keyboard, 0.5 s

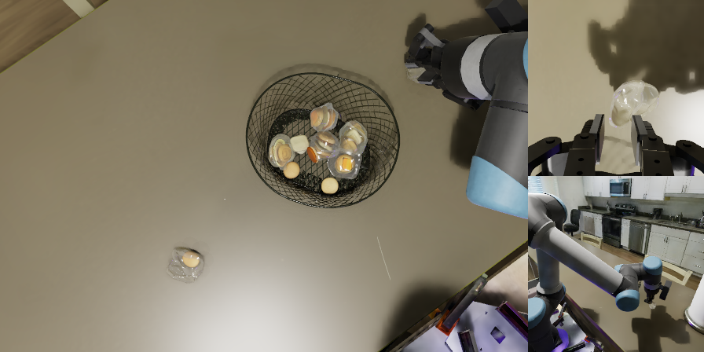R 223 936 267, -27 93 25, 67 37 -65, 22. Camera 1004, 0 99 13, 100 0 0

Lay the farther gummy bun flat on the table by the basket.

> d4 r14 s4 x22
